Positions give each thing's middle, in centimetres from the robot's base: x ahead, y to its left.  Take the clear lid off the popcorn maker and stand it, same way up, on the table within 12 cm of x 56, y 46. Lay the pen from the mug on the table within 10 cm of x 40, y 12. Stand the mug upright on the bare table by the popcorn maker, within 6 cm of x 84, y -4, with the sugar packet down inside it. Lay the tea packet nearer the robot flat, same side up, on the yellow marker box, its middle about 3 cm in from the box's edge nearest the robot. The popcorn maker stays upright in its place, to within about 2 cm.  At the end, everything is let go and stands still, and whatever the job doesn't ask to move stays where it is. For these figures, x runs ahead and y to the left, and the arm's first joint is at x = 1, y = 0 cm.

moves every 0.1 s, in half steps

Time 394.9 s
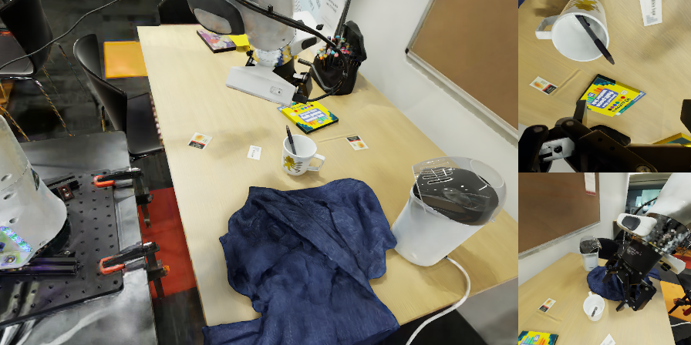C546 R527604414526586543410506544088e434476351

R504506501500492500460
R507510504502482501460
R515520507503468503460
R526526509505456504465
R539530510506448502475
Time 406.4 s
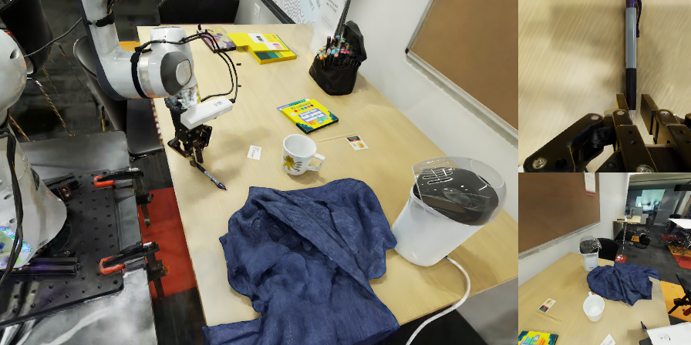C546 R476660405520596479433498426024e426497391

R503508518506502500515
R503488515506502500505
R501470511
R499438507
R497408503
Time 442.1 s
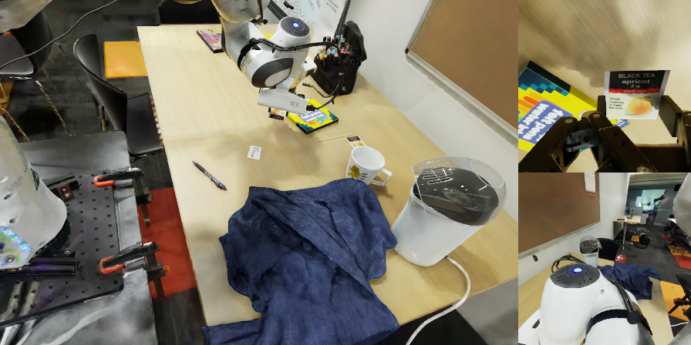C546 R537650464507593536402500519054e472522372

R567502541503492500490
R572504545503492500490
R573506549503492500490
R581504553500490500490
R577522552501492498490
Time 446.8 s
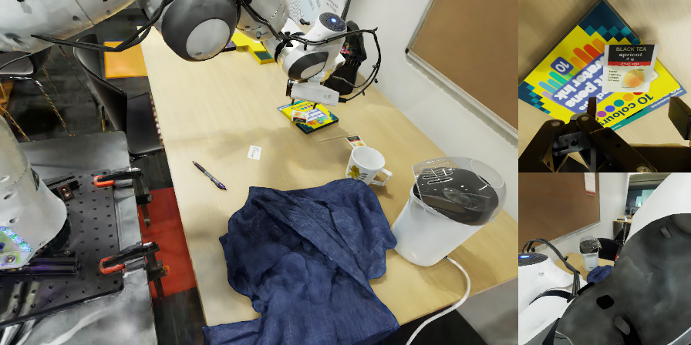C546 R557649475505593537401500514070e475542377

R500504503
hold
hold
hold
hold
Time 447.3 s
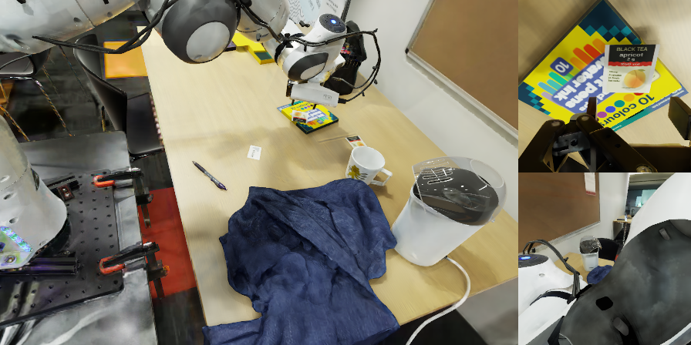C546 R557649476505593537401500514070e475543377

hold
hold
R480496475500498500489
R463494450501500498489
R462494449501500498491
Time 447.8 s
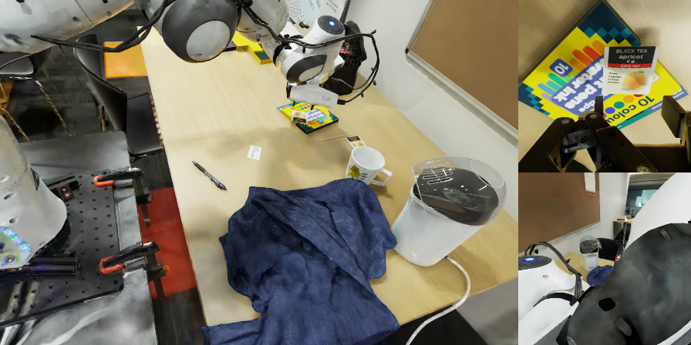C546 R557650475506592538401501514058e475541376

R446486428502500501500
R434478415
R423472403502498501500
R431472415
R425474410
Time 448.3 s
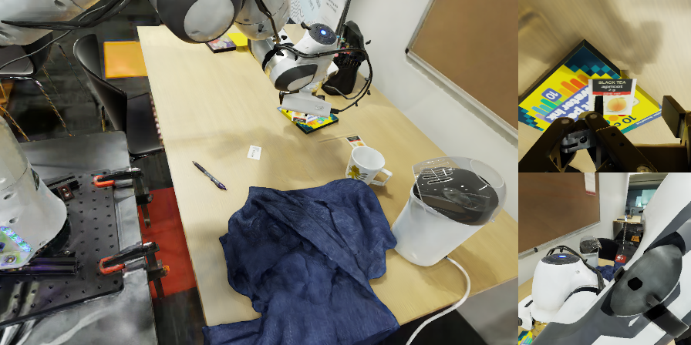C546 R550650465506591540401501514058e477530369

R420474406502498501500
R415476399
R428478412
R426480408
R423480408500500500500
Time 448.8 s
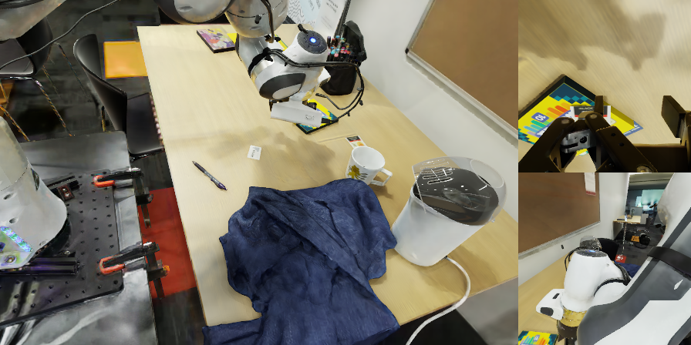C546 R542649453506591542401500514058e478520361

R417482403
R428482418501500498500
R428486412
R425486410501498498500
R420488403
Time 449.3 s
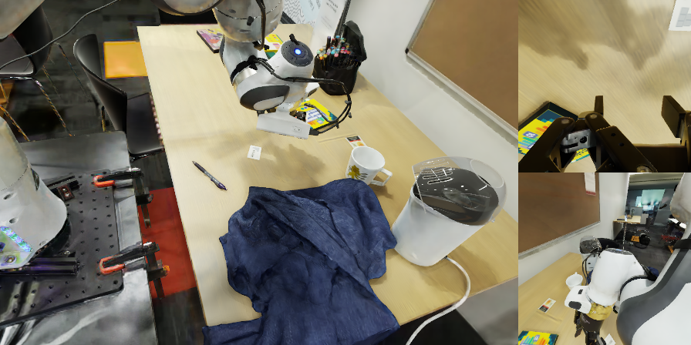C546 R533650442506590544401499514058e478514352

R432488419
R435488419500500497500
R439486427
R438486431
R442486435500498497500
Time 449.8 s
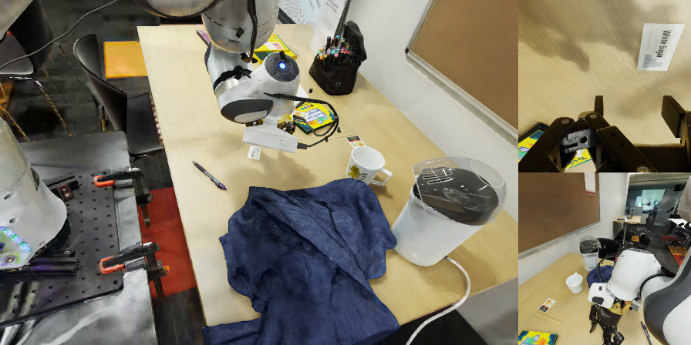C546 R525651431506589546401499515058e478512344

R450484442
R459484452
R463484458
R466484463
R465484465
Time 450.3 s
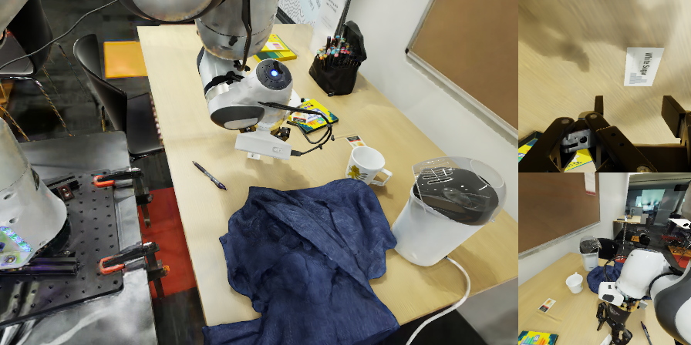C546 R521651426506588546401499515058e478511339

R465484465
R466484463
R469484463
R472482468
R475482474
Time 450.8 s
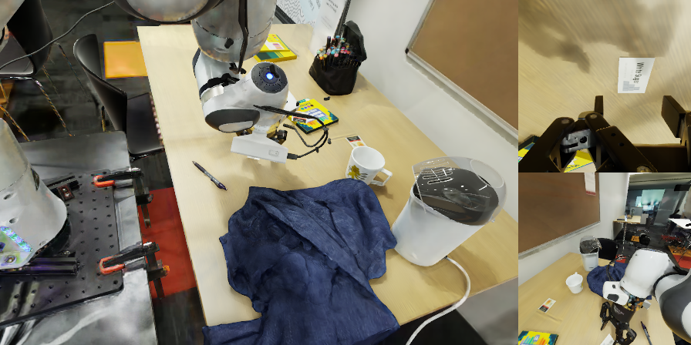C546 R519652424506588546401499515058e478510338

R477482478
R478482479
R478482479
R480482480
R480486480
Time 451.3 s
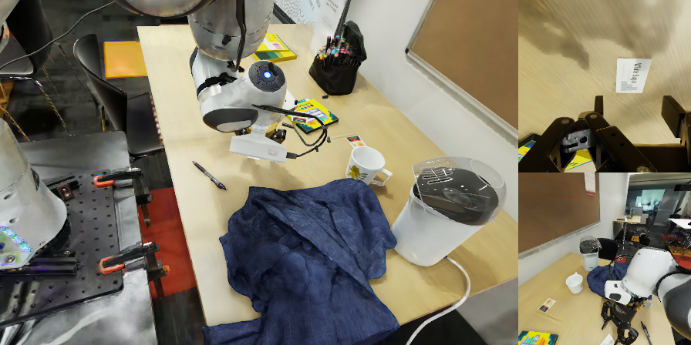C546 R519650423507588546401500514058e477509337

R483490486
R488494490
R494498498
hold
R502502504
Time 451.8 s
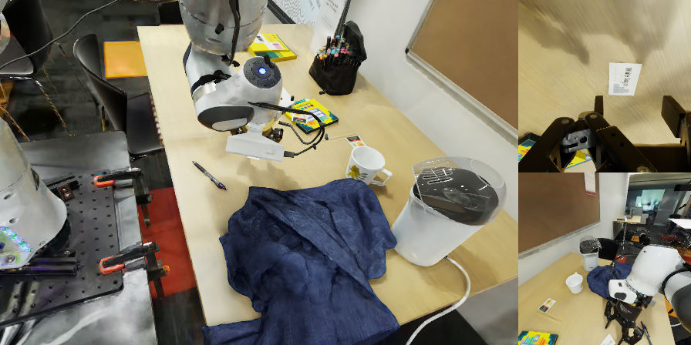C546 R516649420507589545401501513058e476506336

R503504505
R503504505
R503504505
R503504505
R503504505
R503504505
R503504505
R505524510
R507544516
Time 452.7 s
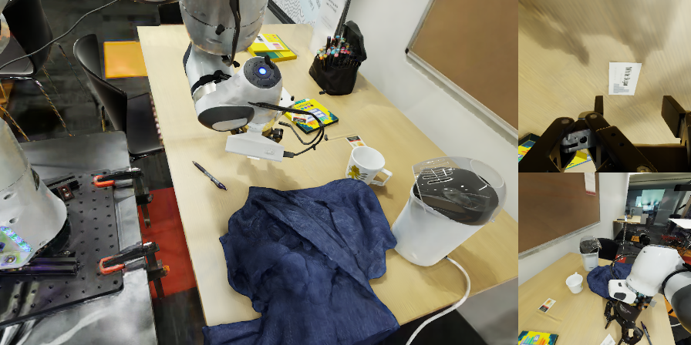C546 R516650421507589545401500514058e476507337

R509562521
R510576522502500501500
R511570515
R511560509
R512546502
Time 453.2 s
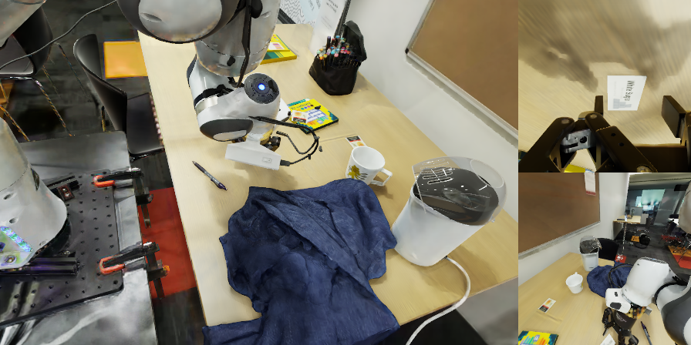C546 R516659424506588546401498515058e481515339

R510534498
R511526496498496496500
R510522495498496496500
R507518495498496496500
R507516495498496496500
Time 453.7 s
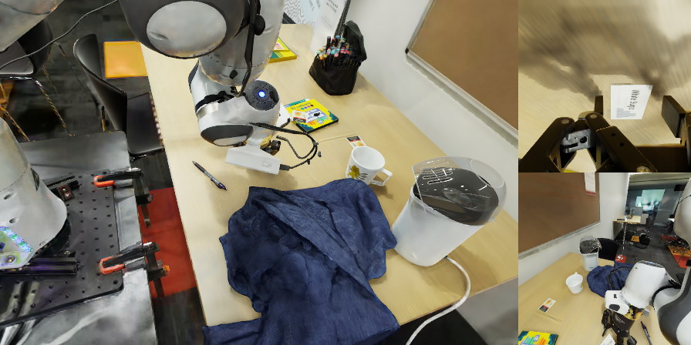C546 R517662425506588547401498516058e482519339

R505514494498496496500
R505512494497494495500
R505512494497494495500
R505512494495496496500
R505508494497496497487
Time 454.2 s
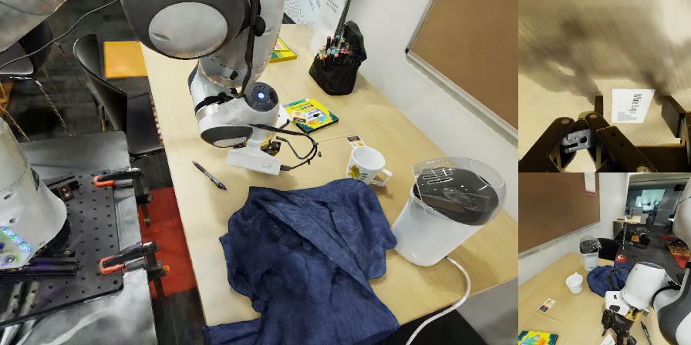C546 R517663424507588547401500514057e482519340

R503504497498498499487
R501502496500498500469
R499504492499500502479
R499504492499500502480
R498506490499500502489
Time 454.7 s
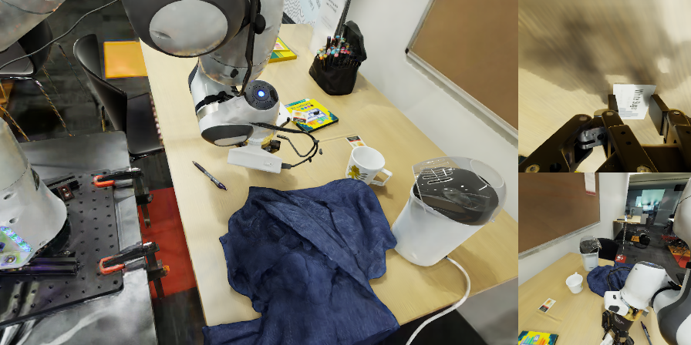C546 R518662425507588547401501514035e482518340

R498506490499500502490
R498506490499500502490
R498488490
R498472490
R498448490
R497426492
R491428495
R484440497
R479456497498500506490
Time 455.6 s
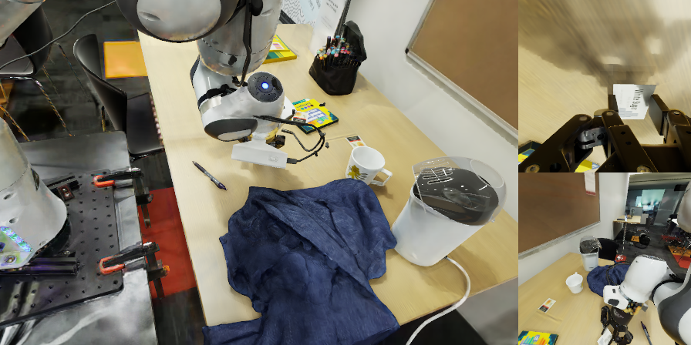C546 R520656424509588547401503513035e480514339

R476468498498500506490
R476474501499502507490
R479474500499502507490
R483476501500502506490
R490480499
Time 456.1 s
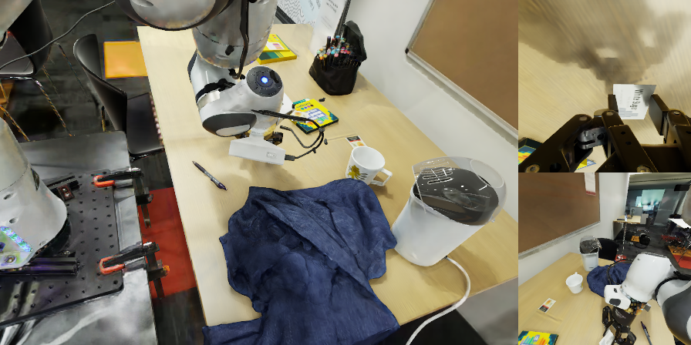C546 R518654424507588546401501513035e479512338

R496488499
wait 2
R502504501
R503504503
R503504503
R503504503
R503504503
R503504503
R503504503
R503504503
R525488498499510502490
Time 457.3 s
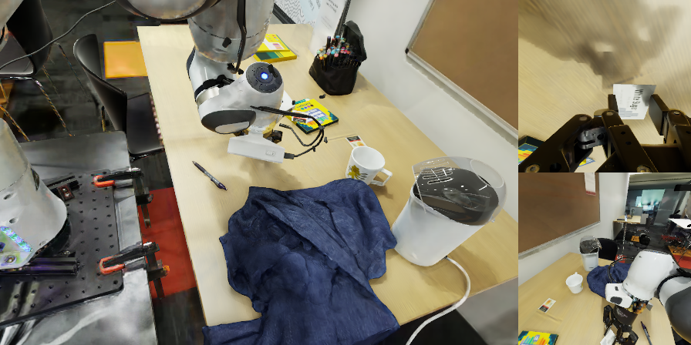C546 R517652424506589546401500514035e477509338

R548470493495520503490
R580444487492534506490
R601422481486542507490
R613408475484546507490
R616400475481548507490
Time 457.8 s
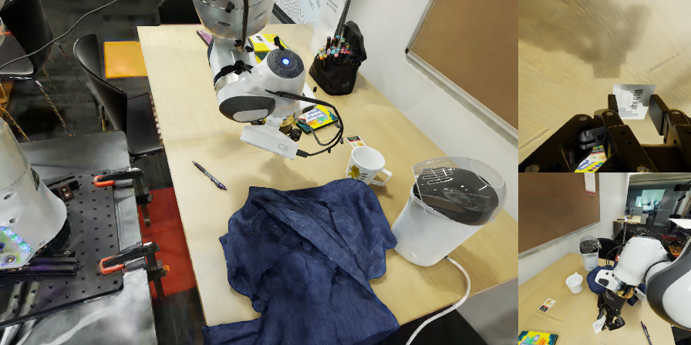C546 R532644420511591541407496535035e473504342

R609408477484546507490
R599420479485542508490
R585438480488538505490
R585456478489536507490
R588468477489536507490
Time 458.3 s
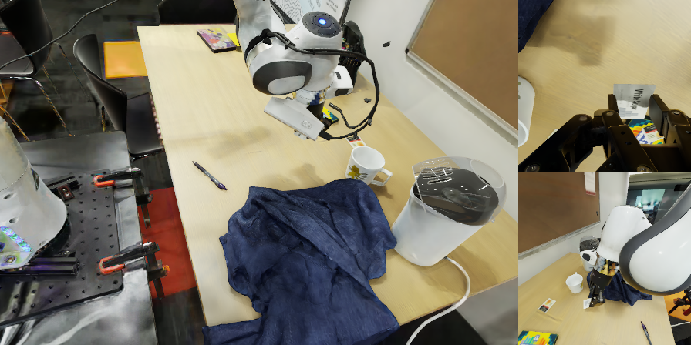C546 R549632417516594530419495558035e466497351

R585474480489534507490
R592480481489534507490
R598488484489534507490
R598498486488532505490
R604508486488532505490
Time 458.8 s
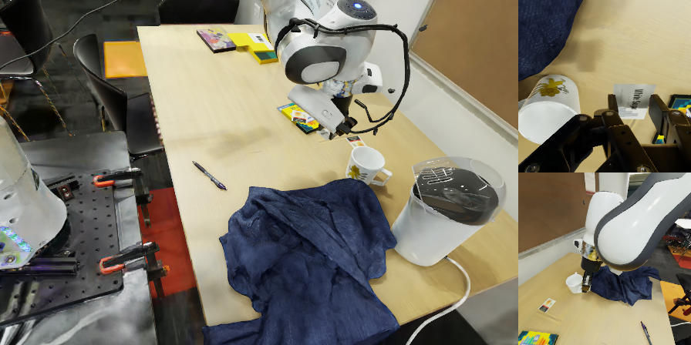C546 R564627412517596522434494575035e467500356

R608516484486534504490
R609520483486532504490
R605520484486530504490
R595518487487526502490
R586516489489522501490
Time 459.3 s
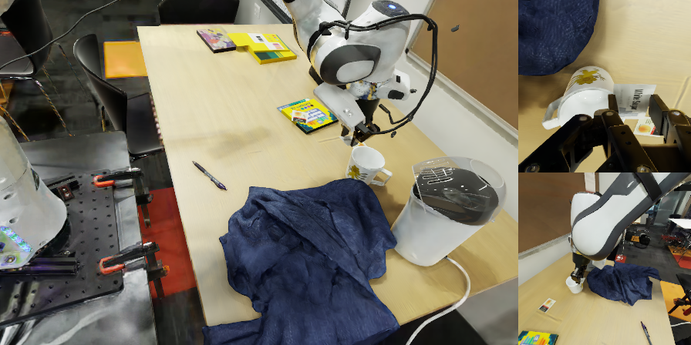C546 R579628409516598515450495587035e472509360

R573514491489516501490
R562512492489514501490
R548510496490510499490
R542510497488508498490
R538508496490506497490
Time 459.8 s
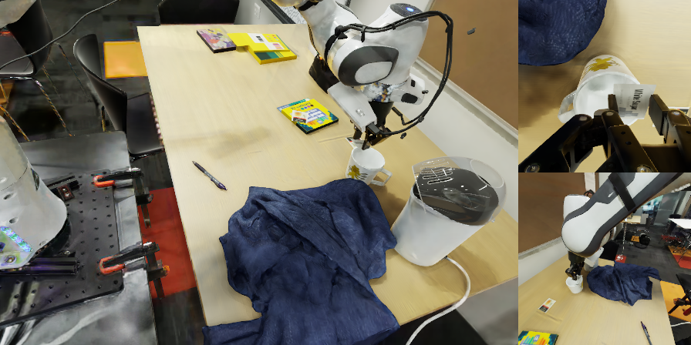C546 R586629408515598512458496591035e475516362

R536508494488506498490
R535506493490506499490
R535506490490506499490
R533506492491506498490
R526506494491504498490
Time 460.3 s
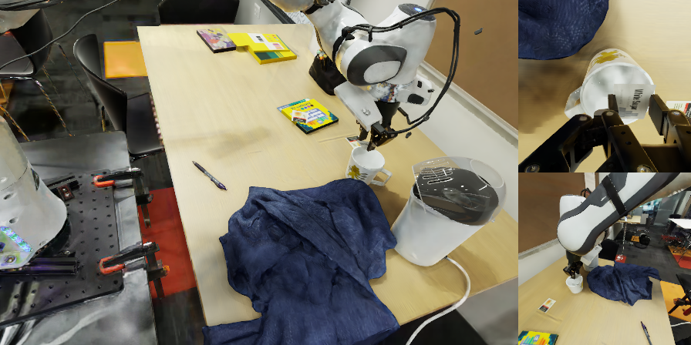C546 R590629408514599510461496592035e477520363

R521506494491502498490
R515506495491500498490
R514506493493500496490
R514504493493500496490
R514504493493500496490
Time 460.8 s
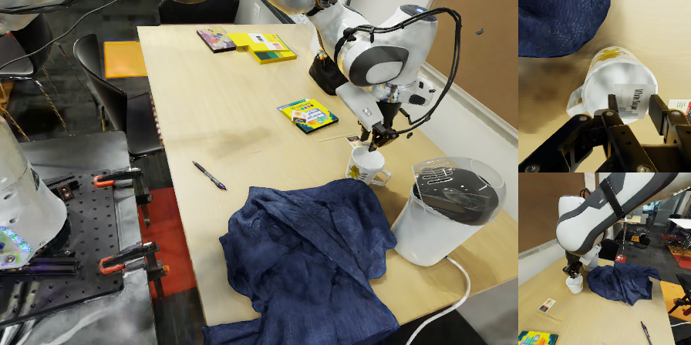C546 R591630407514599509462497592035e477522363

R511504496493500496490
R507504498
hold
hold
hold
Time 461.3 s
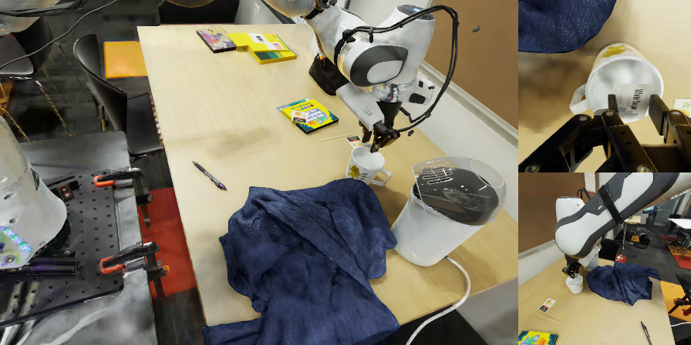C546 R592630407516599506462501592035e477523364

hold
hold
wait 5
R506522502
R513546506
R518570507
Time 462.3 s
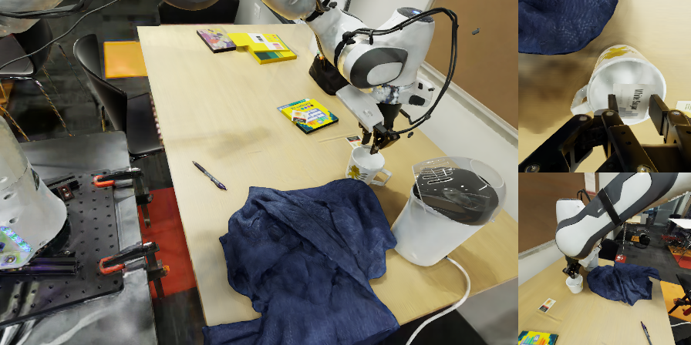C546 R593633407515599505462501592035e478525364

R521586510
R523588509
R527582512
R522564511
R518548510
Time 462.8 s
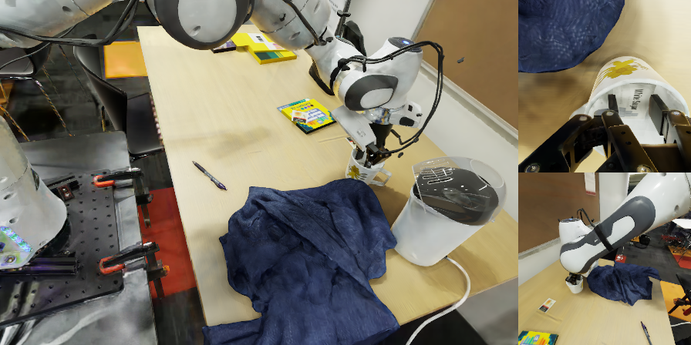C546 R593647407514599504462502592035e481536365

R513526509505500497490
R513510509505500497490
R513506509505500497490
R511506509505500497490
R511508509505500497514
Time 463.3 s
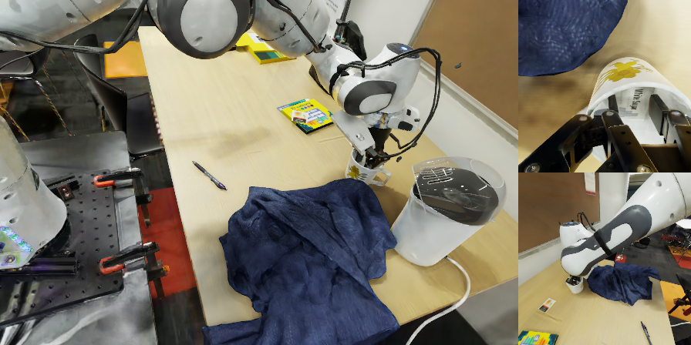C546 R594649407514599504462502592035e481539365

R508508509505500497509
R509506511505500497509
R509504511505500497500
R511504509505500497500
R509504508504500495500
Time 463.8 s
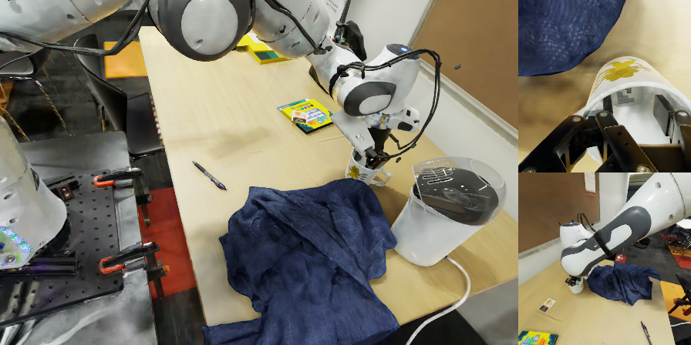C546 R594650407514599505462501592044e481539365

R505490504
R499474502
R491448498
R483426496
R475406492500500503478
